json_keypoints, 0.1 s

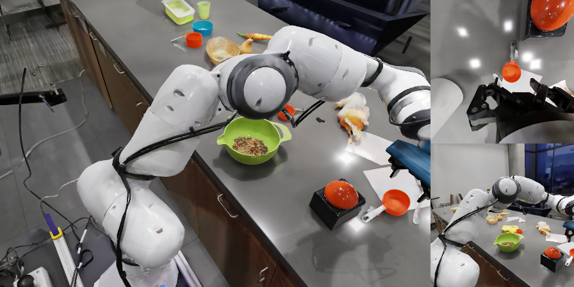R 671 -257 97, 0 -1 -100, 17 99 -1, 88. Camera -40 -346 787, 40 56 -72, 81 -58 0
{"arm": {"points": [670.5, -255.7, 217.2, 661.4, -310.6, 98.0, 680.0, -204.2, 96.5]}}

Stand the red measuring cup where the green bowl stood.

{"arm": {"points": [669.8, -252.5, 221.5, 659.3, -305.8, 101.6, 679.6, -199.5, 101.4]}}
